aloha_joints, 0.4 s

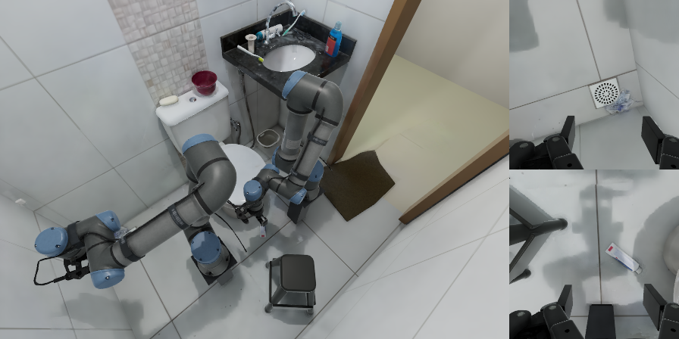R joints 17 -84 -145 -42 94 17, 20 19 419, -7 -5 -100, 100 -2 -7, 68. L joints -8 -72 -121 -72 78 -83, 235 650 623, 21 5 -98, 27 96 11, 64. Camera -337 315 1570, 44 -34 -83, -62 -78 -1
[-0.134, -1.256, -2.115, -1.258, 1.369, -1.441, 0.73, 0.293, -1.467, -2.531, -0.735, 1.646, 0.296, 0.77]

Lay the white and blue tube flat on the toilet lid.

[-0.087, -1.313, -2.090, -1.228, 1.361, -1.393, 0.72, 0.396, -1.515, -2.536, -0.752, 1.565, 0.376, 0.78]
